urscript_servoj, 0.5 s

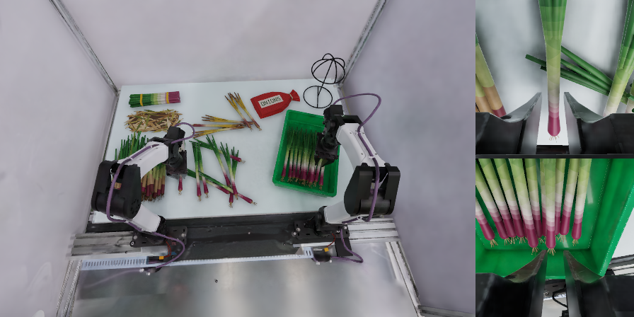R joints -4 84 63 -62 2 13, 238 -319 105, 12 -4 -99, -29 -96 0, 20. L joints -15 90 49 -40 -4 -17, 242 241 27, 17 2 -99, 4 -100 -1, 27. Camera -169 13 963, 45 -1 -89, -5 -100 -1
servoj([-0.0690, 1.4677, 1.1005, -1.0832, 0.0349, 0.2308]) # right
rq_move(197) # right
servoj([-0.2678, 1.5775, 0.8635, -0.7050, -0.0641, -0.2992]) # left
rq_move(177) # left

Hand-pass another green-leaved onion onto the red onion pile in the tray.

servoj([-0.0690, 1.4659, 1.1006, -1.0918, 0.0332, 0.2308]) # right
rq_move(198) # right
servoj([-0.2669, 1.5836, 0.8572, -0.6919, -0.0601, -0.2928]) # left
rq_move(179) # left
